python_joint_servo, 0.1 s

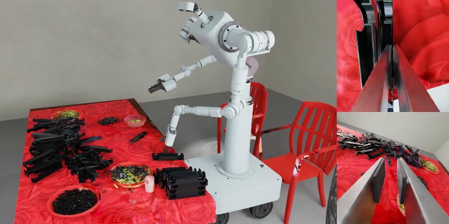R joints 84 -71 -79 -120 11 1 -7, 283 -418 336, 94 0 -35, 10 -95 29, 18. L joints -129 -106 151 -67 26 69 -48, 320 -18 27, 25 -8 -96, -35 -94 -1, 2. Camera 927 1671 964, -33 -88 -34, -94 35 0
right.servo_j([1.475, -1.237, -1.373, -2.097, 0.198, 0.020, -0.125])
right.gripper.move(0.018)
left.servo_j([-2.259, -1.858, 2.640, -1.170, 0.447, 1.203, -0.836])
left.gripper.move(0.002)

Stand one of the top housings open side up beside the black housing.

right.gripper.move(0.017)
left.servo_j([-2.259, -1.859, 2.639, -1.164, 0.447, 1.197, -0.839])
left.gripper.move(0.015)
